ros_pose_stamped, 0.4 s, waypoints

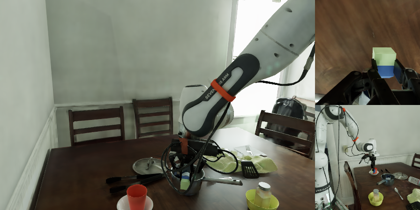R 520 -55 151, 2 0 -100, 87 50 2, 31. Camera 185 565 578, 60 -77 -22, -79 -62 3
pose: {position: {x: 0.5201, y: -0.0554, z: 0.1510}, orientation: {x: 0.499, y: 0.866, z: 0.006, w: 0.011}}
gripper: {position: 0.0313}

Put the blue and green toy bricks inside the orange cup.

pose: {position: {x: 0.6429, y: 0.0386, z: 0.1529}, orientation: {x: 0.497, y: 0.867, z: -0.027, w: 0.019}}
gripper: {position: 0.0003}
